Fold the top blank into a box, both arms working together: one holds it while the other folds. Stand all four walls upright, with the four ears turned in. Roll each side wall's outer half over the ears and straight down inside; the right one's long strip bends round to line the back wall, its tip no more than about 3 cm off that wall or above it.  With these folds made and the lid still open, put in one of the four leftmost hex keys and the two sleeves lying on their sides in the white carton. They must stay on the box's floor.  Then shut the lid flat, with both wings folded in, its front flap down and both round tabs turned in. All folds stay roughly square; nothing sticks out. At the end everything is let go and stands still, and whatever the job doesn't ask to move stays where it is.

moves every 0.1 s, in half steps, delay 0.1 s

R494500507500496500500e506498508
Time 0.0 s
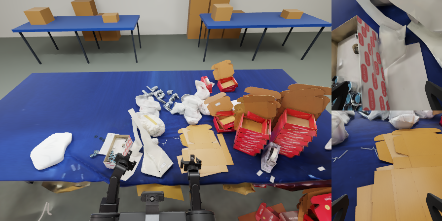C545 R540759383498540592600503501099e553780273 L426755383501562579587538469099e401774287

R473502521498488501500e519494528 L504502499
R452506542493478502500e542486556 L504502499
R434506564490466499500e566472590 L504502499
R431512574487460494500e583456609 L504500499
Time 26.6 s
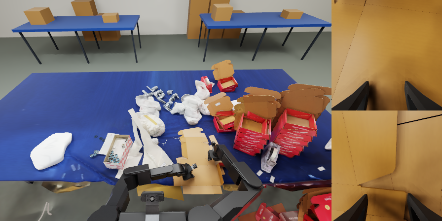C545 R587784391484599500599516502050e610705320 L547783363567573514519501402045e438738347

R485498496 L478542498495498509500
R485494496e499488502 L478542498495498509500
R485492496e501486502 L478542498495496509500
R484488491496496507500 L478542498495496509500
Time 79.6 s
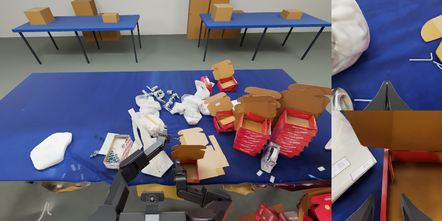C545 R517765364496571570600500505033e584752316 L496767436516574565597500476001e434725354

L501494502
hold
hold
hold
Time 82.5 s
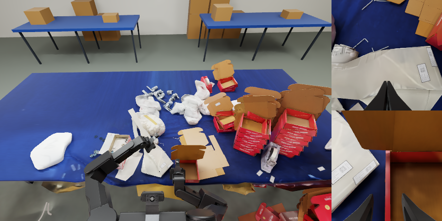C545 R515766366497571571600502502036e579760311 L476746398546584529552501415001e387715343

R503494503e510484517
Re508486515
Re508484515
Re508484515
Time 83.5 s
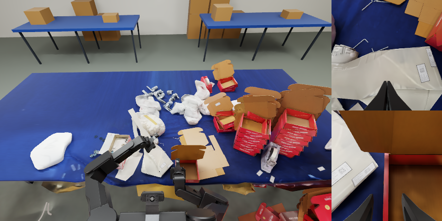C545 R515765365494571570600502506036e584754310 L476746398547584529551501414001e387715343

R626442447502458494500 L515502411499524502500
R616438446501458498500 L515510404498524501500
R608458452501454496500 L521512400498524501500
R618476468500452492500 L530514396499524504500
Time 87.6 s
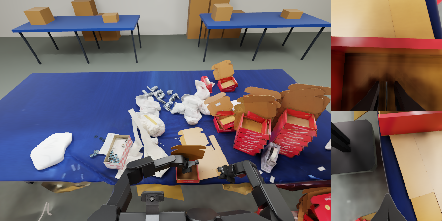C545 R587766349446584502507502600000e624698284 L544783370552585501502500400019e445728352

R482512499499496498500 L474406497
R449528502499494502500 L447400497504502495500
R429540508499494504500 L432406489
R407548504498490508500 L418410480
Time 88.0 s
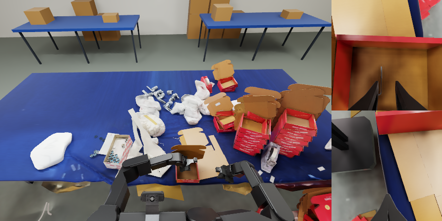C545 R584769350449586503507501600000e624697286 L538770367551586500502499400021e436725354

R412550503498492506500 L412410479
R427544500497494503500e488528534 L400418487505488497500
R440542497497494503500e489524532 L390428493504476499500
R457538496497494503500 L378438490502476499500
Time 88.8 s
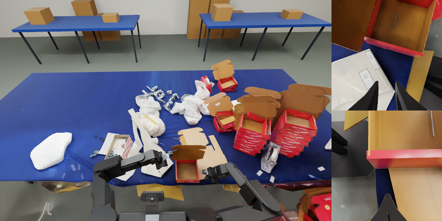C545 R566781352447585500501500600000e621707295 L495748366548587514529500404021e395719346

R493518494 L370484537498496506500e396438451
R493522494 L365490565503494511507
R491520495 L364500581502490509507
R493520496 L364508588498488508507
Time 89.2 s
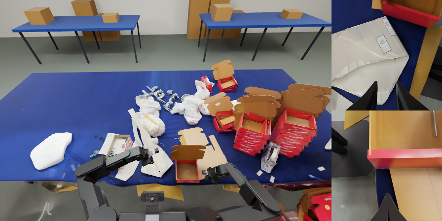C545 R566782352447585500500500600000e621707295 L471748371543589513528500404025e377711337

R495522496 L359502592500486508500
R495522496 L360496595500486508506e462452472
R493522496 L359496592498488508505e473454480
R495518496 L355502591499488512506
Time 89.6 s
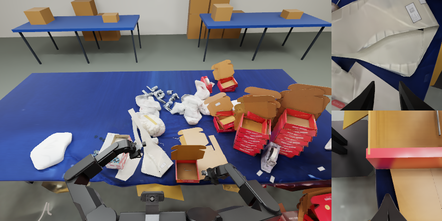C545 R565784352447585500500500600000e620708295 L447750386539592512529500404031e369705331

R495514496 L354510587497486510500
R496510499 L353510582497486510506
R494510498 L350506586497484510500
R494510498 L354504587499486510506
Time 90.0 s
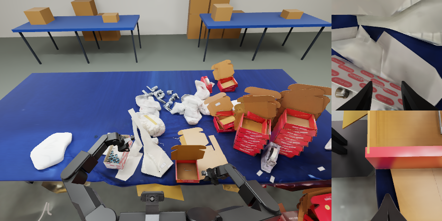C545 R565784351447585500501500600000e620709295 L422752399533594510531500405037e368700331

R494510498 L360504586497486510500
R497510497 L417500557496488505500
R499508496 L458494529499488502500
R499506498 L484494506
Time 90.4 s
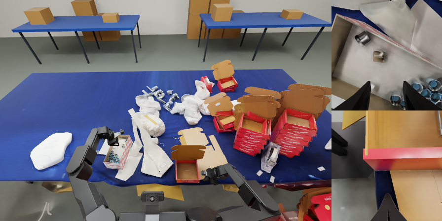C545 R565785352446584500501501600000e620709295 L401754411527596510536500407041e374696337

R499506498 L495494503
R497506497 L493494502
R497506497 L495494503
R497506495 L495494503
R497506497 L495494503
R497506497 L495494503
R497506497 L497494503
R497506497 L498496501
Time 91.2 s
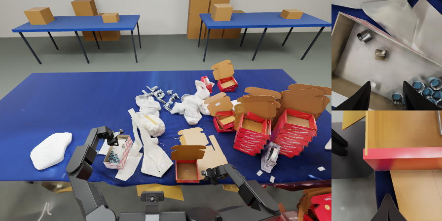C545 R565785352446584500501501600000e620709295 L401753412527596511536500407041e374696337

R497506495
R497506497
R497506497
R498504501 L512524510
R496502505 L522550519
R497502512 L536562519
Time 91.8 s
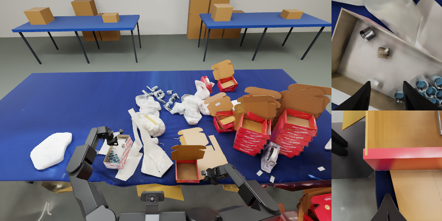C545 R565785352446584500501501600000e620709296 L400755413525596512537502407041e375696338

R497502516 L538572511
R498502522 L524568503
R499504525 L516560501
R500506529 L515544498
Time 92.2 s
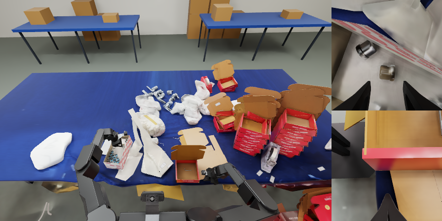C545 R565785352446584497499503600000e620710297 L405766417526596512536502407041e381701342

R501506534 L516532496
R501506538505504497500 L513522498
R501506538507506498500 L511520499
R501504534507506498500 L509520496
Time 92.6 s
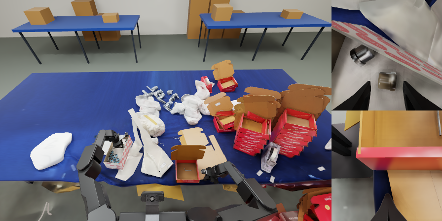C545 R565785353445584495498505600000e619711298 L406769417526596512536502407041e383702343

R500500500500500500500 L500500500500500500500
R500500500 L500500500
R501498502
R501498504 L504504499
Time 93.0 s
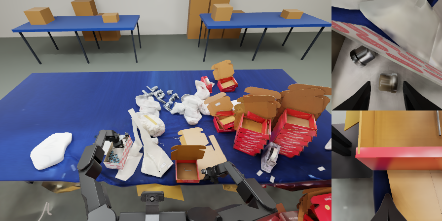C545 R565785353445583495498505600000e619711298 L406770417526596512536502407041e383702344

R501498504
R501498504
R501496504
R501494504 L502502499
R500492506
R502492509
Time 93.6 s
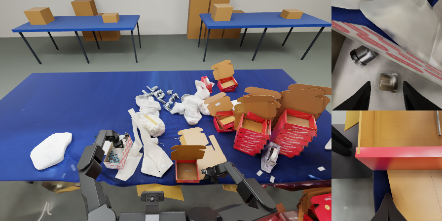C545 R565785353445583495498505600000e619711298 L406770417526596512536502407041e383702344

R502492509
R502492509
R504494509
R503492511
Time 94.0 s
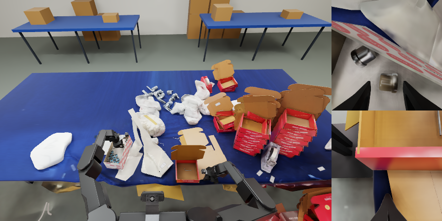C545 R565785353445583494498506600000e619711299 L406770417526596512536502407041e383702344

R502492513e502484509
R502492513e502482509
R504490514
R505490510
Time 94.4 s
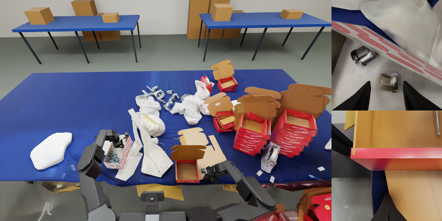C545 R565785354446584494497506600000e618710300 L406770417526596512536502407041e383702344

R504490514
R502490513
R500490515
R500490515
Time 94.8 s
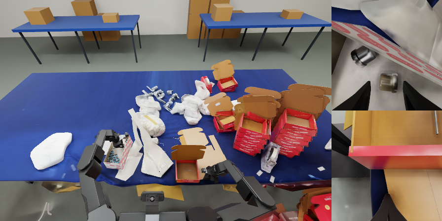C545 R565785354446584493498506600000e618710301 L406770417526596512536502407041e383702344

R499490516
R499490516
R499490516e500486508
R500492515e500484508
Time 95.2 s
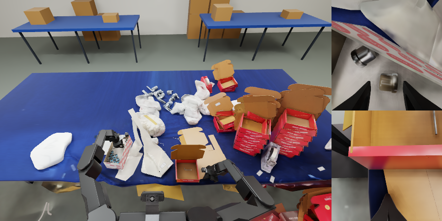C545 R565784355445583493498507600000e618710301 L406770417526596512536502407041e383702344

R504492514
R505492512
R504492514
R502490515
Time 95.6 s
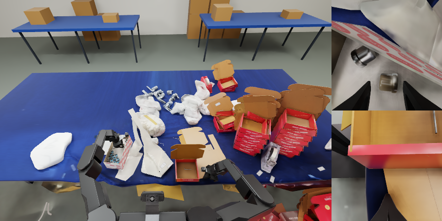C545 R565785356445583493498507600000e618709303 L406770417526596512536502407041e383702344

R502490515
R501490517
R502490515
R501492517
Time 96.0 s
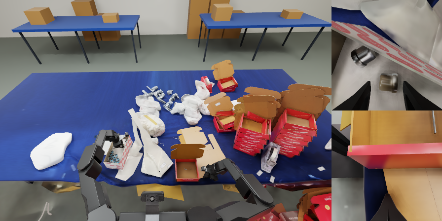C545 R565784357445583493498507600000e617709304 L406770417526596512536502407041e383702344

R502492513e500486506
R500490513e501486504
R504490509
R502490507
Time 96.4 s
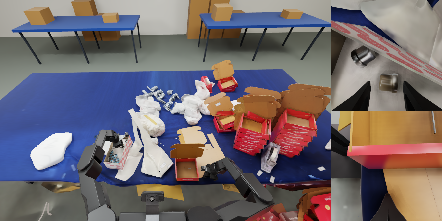C545 R565784358445583493498506600000e617708305 L406770417526596512536502407041e383702344

R500500500500500500500
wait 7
R502488501 L502504499
R504476499 L503506497
R515454500 L503510497
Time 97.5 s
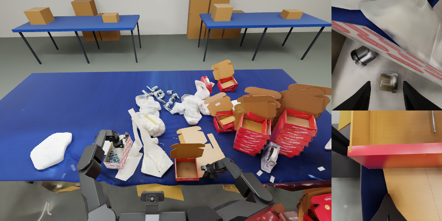C545 R565784358445584493498506600000e617707305 L406770417526596512537502407041e383703344

R532442497 L503508497499500498500
R539434501504500499500 L505504497
R534432504506500502500 L504506499
R525434514526494512500 L507508498
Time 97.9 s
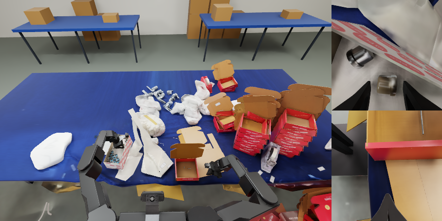C545 R571773358446584493498507600000e619702301 L406772417526596512537501407041e383703343

R522432523546488520500e520472445 L507508498
R513436514549486525500e520468439 L506504500498500499467
R511452499545480517500 L506500500499502498467
R501454504544482521500 L501470498501502498479
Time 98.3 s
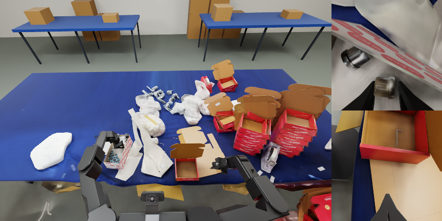C545 R576760364434574514491474596000e623696293 L407773416527596511537500407025e383704343

R505458506544482519500 L485442496500500500487
R514454510544484519500 L483422495504496501487
R515450513544486519500 L477408500506492502487
R514454523544486519500 L495406488508486500490
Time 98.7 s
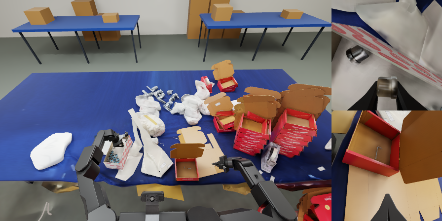C545 R576749368421554527486440579000e624692286 L406765414528595509539497408022e379702341

R514460529544486519500 L513410483509474498490
R512470543547492518514 L515442477508490500490
R504478549549492516510 L515472486506504500490
R490490557554494516529 L505492497
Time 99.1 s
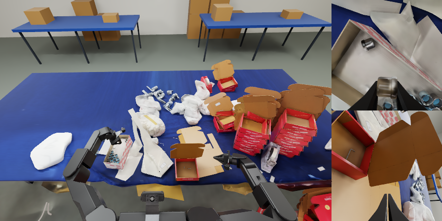C545 R578738375411531535489414550006e624694286 L406752412527595517552500415022e370699333

R487494567558498515520 L502494501e499482502
R484496577559498513532 L500494500e499480502
R485494589559500513522 L496494499
R492498562533502509513 L501488502
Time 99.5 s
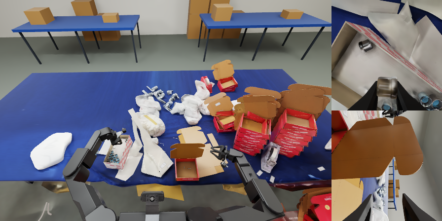C545 R574735388408506538497400508042e621705295 L407752412527595517551501414022e370698334

R503506526507504504500 L499494502
R516492503 L500496500
R515492500
R508492500
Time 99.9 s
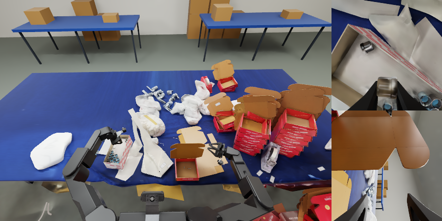C545 R572736394408500539500400500049e618712300 L408751412527595517550501414022e370697334

R506492502 L496502499
R506494500
R504496499
hold
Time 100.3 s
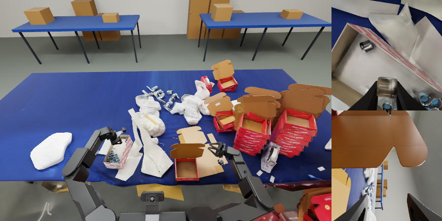C545 R573736394408500539500400499049e618712300 L407751412527595517551501414022e370697333

hold
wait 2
L551498473501506496490
L603498447502512494490
L641502422502524492490
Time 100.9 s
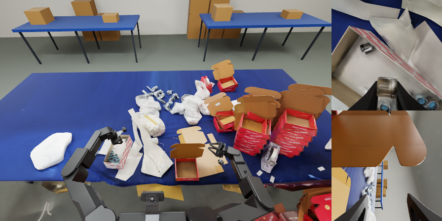C545 R573735394408500540500400499049e618712300 L411749411528594519552502415022e369697333

L649512416500526492490
L645508417500524492490
L644500421503522490490
L646500420503522490490
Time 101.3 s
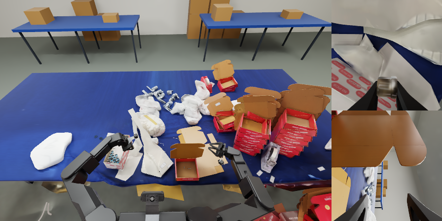C545 R573735394408500540500400499049e618712300 L433750399533593517544501410022e368700331

L651502417503524490490
L648500420503524490490
L646502420501522490490
L644502421501522490490
